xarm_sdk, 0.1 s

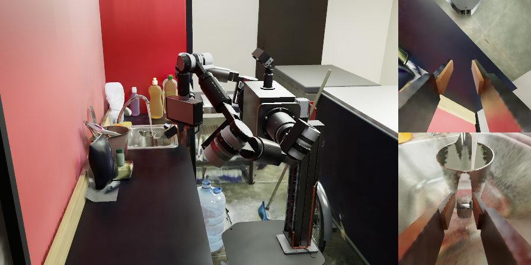R 523 -288 -14, 72 -32 -61, -41 -91 -1, 23. L 430 445 251, -1 0 -100, -67 74 1, 28. Camera 512 1775 774, -9 -93 -34, -99 10 0
right.set_servo_cartesian([522.6, -288.3, -13.7, -179.5, -52.1, -24.6])
right.set_gripper_position(261)
left.set_servo_cartesian([430.5, 445.0, 251.0, 179.6, -0.3, -138.0])
left.set_gripper_position(322)

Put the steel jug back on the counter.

right.set_servo_cartesian([522.3, -288.8, -14.0, -179.5, -52.1, -24.6])
right.set_gripper_position(0)
left.set_servo_cartesian([430.4, 444.8, 250.8, 179.6, -0.3, -137.9])
left.set_gripper_position(323)
